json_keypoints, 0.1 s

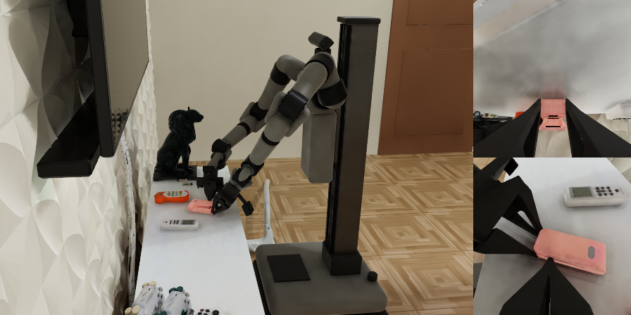R 415 101 27, 9 81 -58, 99 -12 -1, 0. L 394 140 15, 54 -23 -81, 41 91 1, 31. Camera 497 1795 823, -10 -93 -34, -99 11 0
{"right": {"points": [403.6, 3.5, 96.7, 404.8, 101.8, 27.2, 424.7, 99.4, 26.9]}, "left": {"points": [329.5, 168.5, 112.2, 404.6, 164.0, 15.2, 383.6, 117.0, 14.9]}}

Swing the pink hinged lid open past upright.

{"right": {"points": [405.0, 5.1, 103.8, 408.8, 104.6, 36.1, 428.6, 101.8, 35.9]}, "left": {"points": [329.0, 167.2, 111.8, 401.5, 157.3, 14.5, 384.9, 120.3, 14.4]}}
